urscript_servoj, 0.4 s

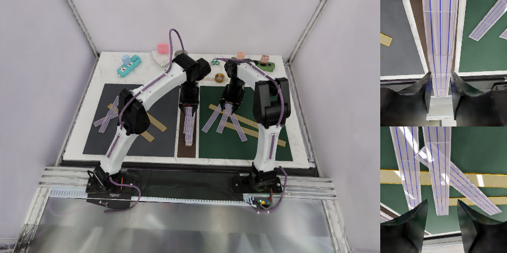R joints 11 119 93 -65 1 36, 352 -209 49, 0 0 -100, -40 -92 0, 44. L joints -46 136 138 -90 0 -41, 286 -20 124, 2 -2 -100, -9 -100 2, 27. Camera -199 -35 866, 49 1 -87, 1 -100 -1
servoj([0.1975, 2.0756, 1.6216, -1.1300, 0.0189, 0.6272]) # right
rq_move(124) # right
servoj([-0.8000, 2.3682, 2.4044, -1.5755, -0.0062, -0.7089]) # left
rq_move(174) # left

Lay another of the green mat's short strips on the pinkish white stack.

servoj([0.1972, 2.1241, 1.5983, -1.0668, 0.0179, 0.6299]) # right
rq_move(121) # right
servoj([-0.8092, 2.4104, 2.2838, -1.4573, -0.0051, -0.7400]) # left
rq_move(204) # left
